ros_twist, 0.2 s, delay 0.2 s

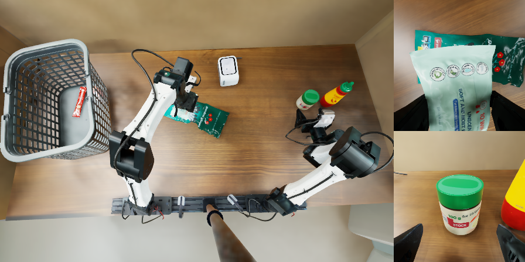R 386 -471 46, 98 3 -19, 3 -100 -1, 98. L 397 91 135, 17 -11 -98, -37 -93 4, 68. Camera 43 34 905, 29 1 -96, -2 -100 -2

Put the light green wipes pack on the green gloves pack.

right_twist: {linear: {x: 0.000, y: 0.000, z: 0.000}, angular: {x: 0.00, y: 0.00, z: 0.00}}
right_gripper: {position: 0.098}
left_twist: {linear: {x: 0.011, y: -0.060, z: -0.103}, angular: {x: -0.01, y: 0.01, z: -0.08}}
left_gripper: {position: 0.063}
